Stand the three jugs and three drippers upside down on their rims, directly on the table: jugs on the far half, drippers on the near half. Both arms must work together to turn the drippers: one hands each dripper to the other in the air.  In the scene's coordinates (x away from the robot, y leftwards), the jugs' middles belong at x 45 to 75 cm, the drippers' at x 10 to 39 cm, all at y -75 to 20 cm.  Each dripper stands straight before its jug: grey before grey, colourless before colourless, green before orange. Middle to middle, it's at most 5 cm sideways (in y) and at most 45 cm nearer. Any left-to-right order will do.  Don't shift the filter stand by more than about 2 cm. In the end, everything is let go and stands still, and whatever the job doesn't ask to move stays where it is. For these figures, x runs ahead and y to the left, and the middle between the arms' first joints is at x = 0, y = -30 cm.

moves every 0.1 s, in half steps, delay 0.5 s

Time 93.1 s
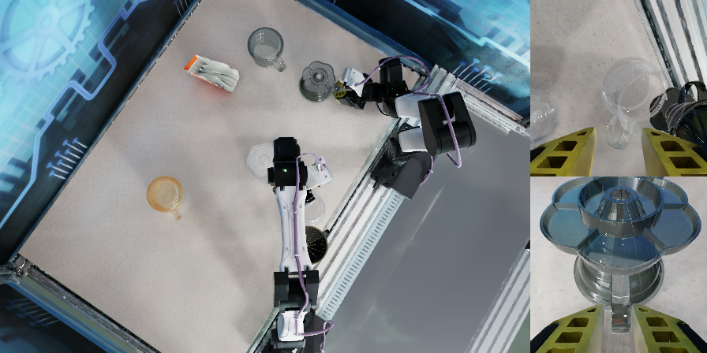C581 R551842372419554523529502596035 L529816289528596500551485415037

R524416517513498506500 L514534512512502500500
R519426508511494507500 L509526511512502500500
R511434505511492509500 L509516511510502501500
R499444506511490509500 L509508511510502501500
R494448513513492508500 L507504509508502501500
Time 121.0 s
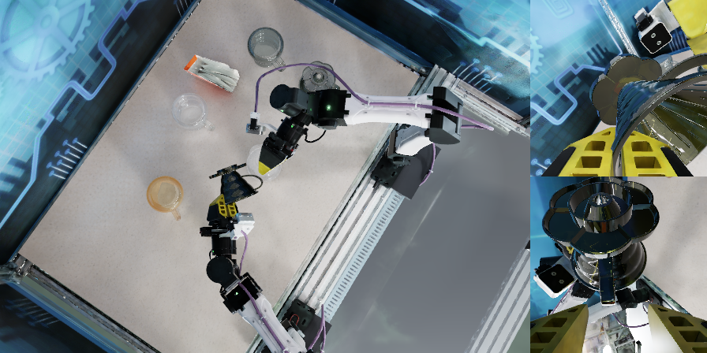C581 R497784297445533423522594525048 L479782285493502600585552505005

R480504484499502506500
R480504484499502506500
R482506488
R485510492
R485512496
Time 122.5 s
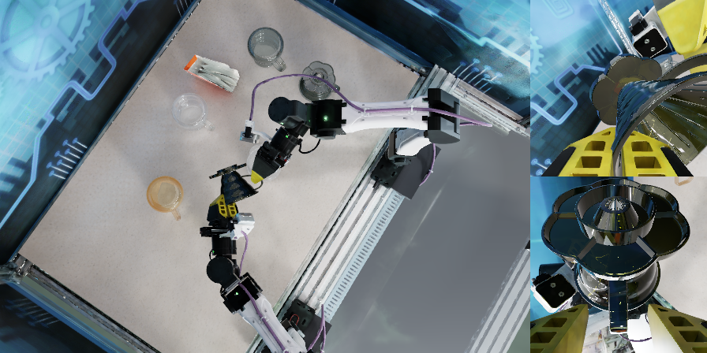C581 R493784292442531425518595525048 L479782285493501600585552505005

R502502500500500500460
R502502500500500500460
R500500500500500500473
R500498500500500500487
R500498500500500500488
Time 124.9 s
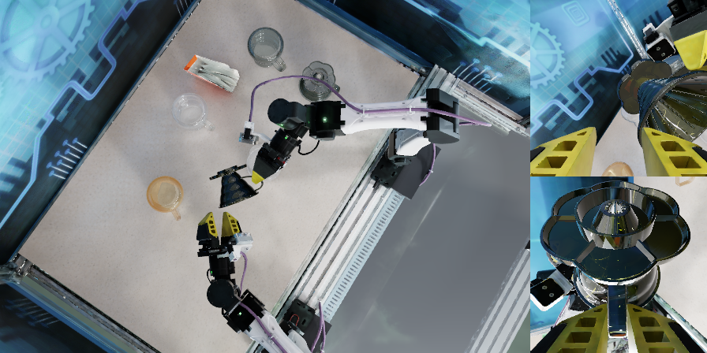C581 R493785292442531425518595526013 L476775272487496599582556513037

R472530483552498530490 L468518474478470456500
R470534486554500529490 L468520472480468456500
R470534486554500531490 L468524472480466456500
R468534486555500533490 L470528470480466456500
R468538488555500533490 L468528470480466456500
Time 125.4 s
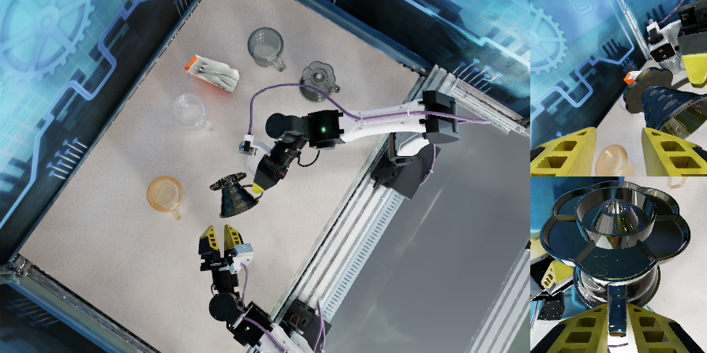C581 R492791286442540430512590542013 L477775266482503598586549515037

R464542488555500533490 L470526468480466458500
R462546489555500535490 L470528468480464458500
R462550489555500535490 L472532467480464458500
R464554488553500536490 L470538468480464458500
R462556489553502537490 L470544468480466456500
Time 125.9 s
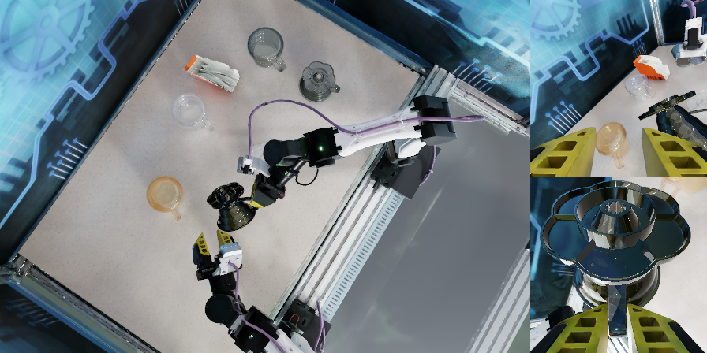C581 R490799280439553441499574568013 L472772262467515593590535526037

R460554489553502537490 L470546468480466456500
R460552489552502540490 L470546468480466456500
R458550489552502540490 L472546467482466458500
R459554493547502538490 L474546467483466460500
R461556493543502537490 L476548467483466460500
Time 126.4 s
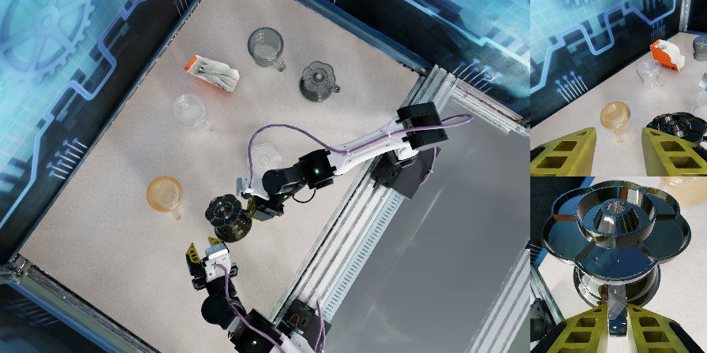C581 R488811274434562456487547587013 L467771258453529584588523542037

R466534502530504530490 L483542474486474468500
R471526508517506526490 L485538478488476471500
R473518510509506523490 L488536481489480475500
R475522507505506522490 L488532483491482477500
R481528507504506518490 L488528485491484479500
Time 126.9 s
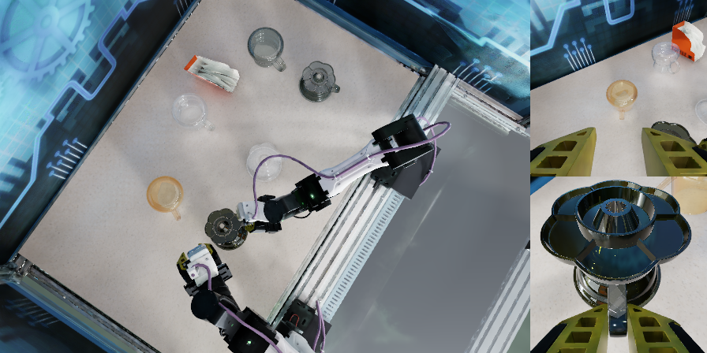C581 R486827268428563472477516596013 L461773253446545571582511556037

R484522504504504516490 L490528487491486481500
R486512504502504514490 L493524489494490485500
R493516507503504510490 L493524491494490485500
R495518509503504508490 L495524493494492487500
R497524510503504506490 L493522495494492487500
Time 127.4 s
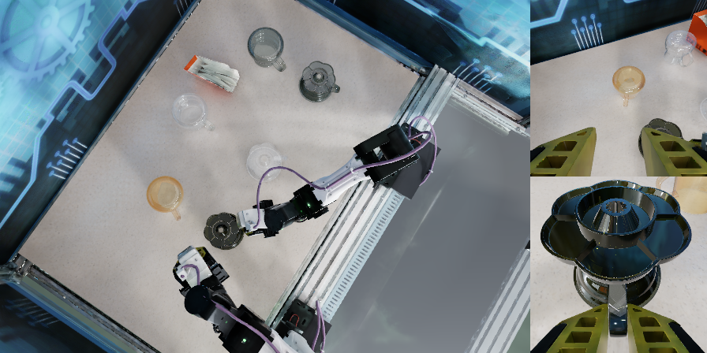C581 R483836268423561479476503597013 L458776251444554562576505565037

R499528510502504504490 L493522495494492487500
R502532512 L493522493494492487500
R504534512 L495520495494492487500
R506532513504504498490 L495520495494494489500
R508530515506504497490 L496520497496494488500
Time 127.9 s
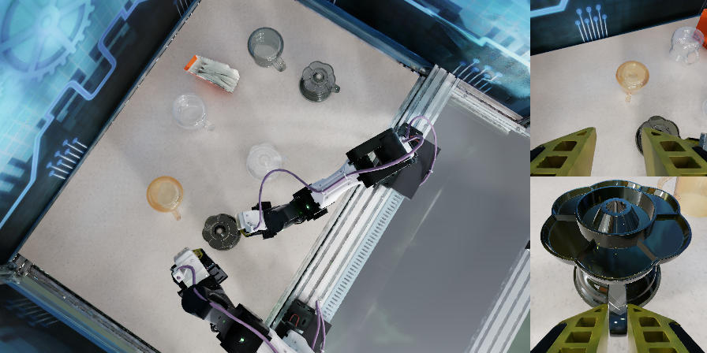C581 R482838267420557479476502597013 L457777249443557559574503568037

R510530515505504495490 L498520496497496490500
R510530515505504495490 L498518496497496492500
R510530515505504495490 L500510498497498494500
R510528515505504495490 L500506498
R510526513505502493490
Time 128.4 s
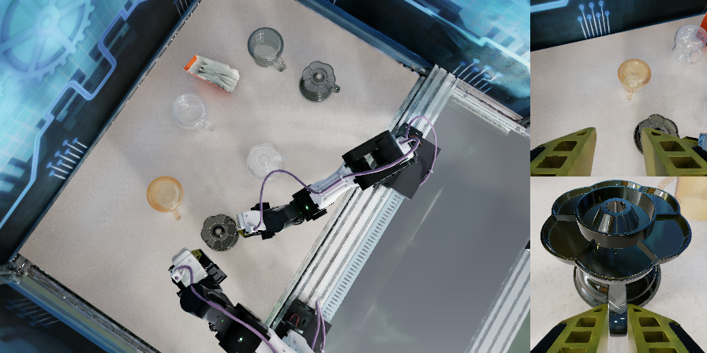C581 R481839266419554479476502597013 L457777249443559557572503569037

R510526513505502493490
R510526513505502493490
R509524511505502491490
R509524509505502491490
R511524507505500491490
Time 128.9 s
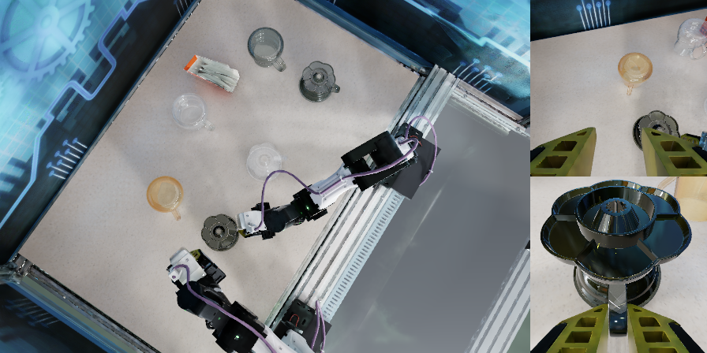C581 R481839266418552479476502597013 L456780249445563555571501571037

R511522507505500491490
R505504505503500496536
R500486502502500500536
R502460502500500502526
R493412493493500511500
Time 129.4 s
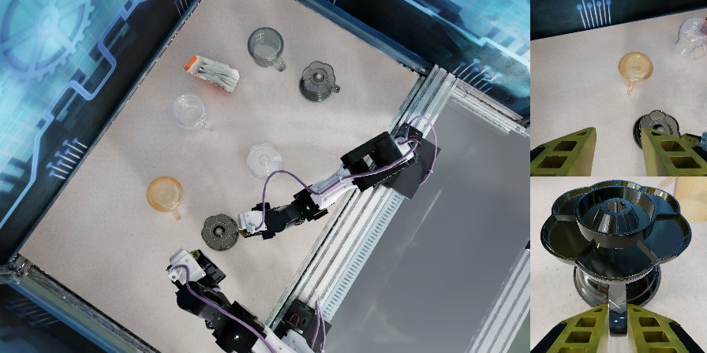C581 R481839267417552479476502597013 L456780248445563555571501571037

R503380494492498515500
R516362496490498515500
R507364493488500520500
R500368488486500520540 L500500500500500500540
R500382486488500518540 L500500500500500502540
R502388486488500516526 L500500500500500502537
